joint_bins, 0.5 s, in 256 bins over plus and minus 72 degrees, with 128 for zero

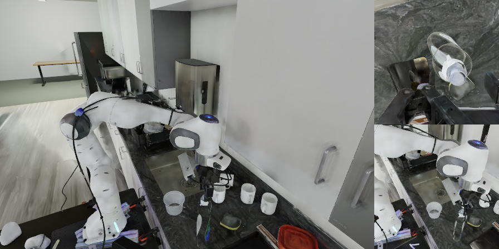R joints -7 -14 -34 -119 -8 107 -23, 358 -341 433, 0 1 -100, 27 96 1, 61. Camera -8 -901 1054, 41 81 -42, 89 -46 0

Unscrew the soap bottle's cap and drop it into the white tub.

128 129 127 124 128 133 128 28
